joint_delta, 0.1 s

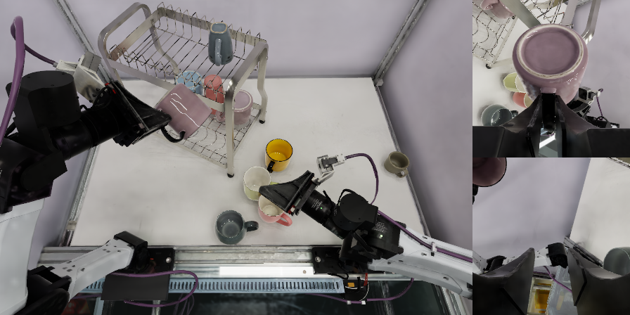R joints 68 25 20 4 17 72, 121 -58 260, 64 77 -1, 24 -21 -95, 40. L joints -24 59 97 -63 9 -50, 202 159 434, 76 -50 -41, -5 -68 74, 14. Camera -126 2 848, 50 2 -87, 0 -100 -2

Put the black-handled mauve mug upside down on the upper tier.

R464557531440364384501 L578547590483512593486
